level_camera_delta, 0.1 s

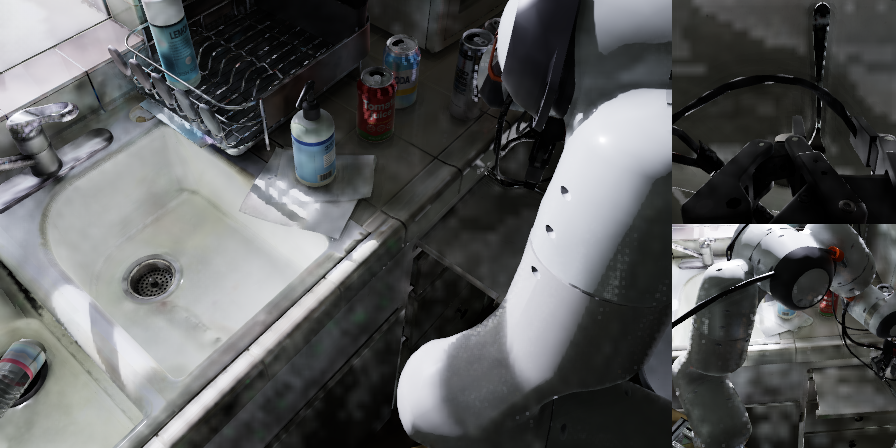R 336 770 726, -1 100 -1, -42 -1 -91, 40. Camera 711, -2 78 63, 100 3 0

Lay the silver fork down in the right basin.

R500524501501499499499
